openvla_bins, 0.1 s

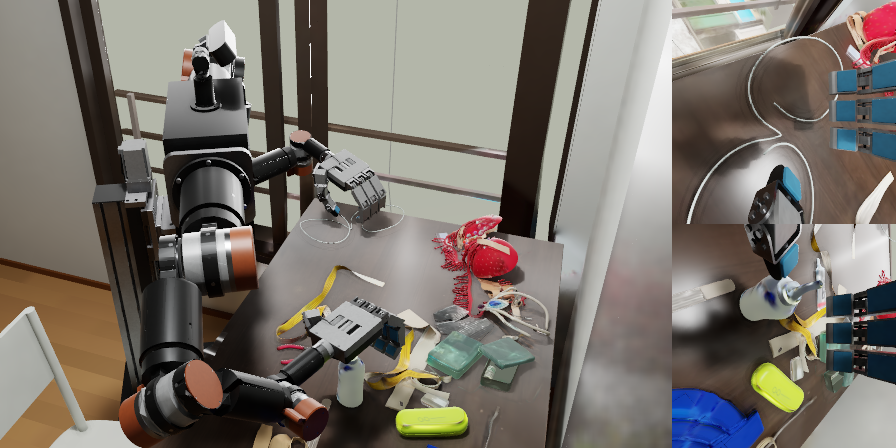R 38 273 1658, 13 74 66, -96 25 -10, 50, tips -99 -60 139, -108 -124 141, -81 -140 138, -55 -157 135. L 35 -33 2251, 13 77 63, 94 12 -33, 51, tips -101 61 138, -106 126 140, -78 140 137, -49 152 132. Camera 1316, 0 -83 -56

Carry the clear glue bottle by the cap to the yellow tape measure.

129 131 131 126 128 128 69 128 126 127 132 133 126 132 134 126 131 134 126 128 135 133 133 128 126 81 128 128 128 128 128 128 128 128 128 128 128 128
